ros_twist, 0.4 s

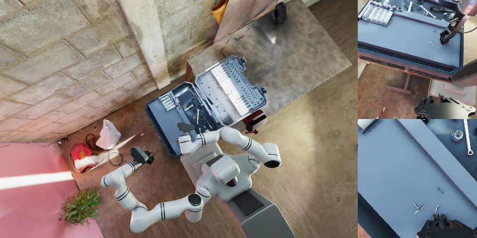R 283 106 54, 0 0 -100, -67 -74 -1, 14. L 314 325 128, 1 -41 -91, -97 -24 10, 19. Camera 320 122 1086, 11 -6 -99, -51 -86 0

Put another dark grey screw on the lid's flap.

right_twist: {linear: {x: 0.001, y: 0.001, z: -0.013}, angular: {x: 0.00, y: 0.00, z: 0.00}}
right_gripper: {position: 0.000}
left_twist: {linear: {x: 0.000, y: 0.000, z: 0.000}, angular: {x: 0.00, y: 0.00, z: 0.00}}
left_gripper: {position: 0.019}
